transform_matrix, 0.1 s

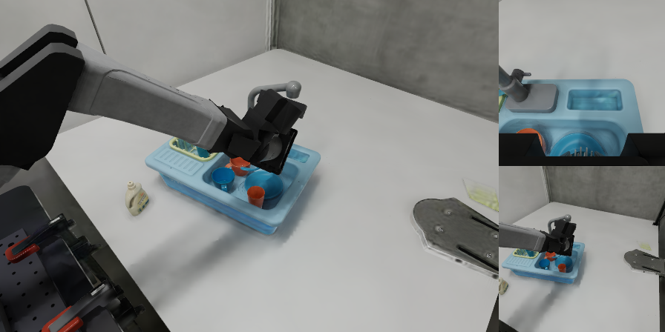R 596 -95 129, 75 29 -59, 29 -95 -10, 26. Camera 214 -394 568, 53 51 -68, 70 -72 0
matrix: 0.594 0.286 0.752 0.596 0.094 -0.953 0.288 -0.095 0.799 -0.100 -0.593 0.129; gripper: 0.026

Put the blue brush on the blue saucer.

matrix: 0.632 0.280 0.723 0.590 0.090 -0.953 0.291 -0.097 0.770 -0.119 -0.627 0.093; gripper: 0.015
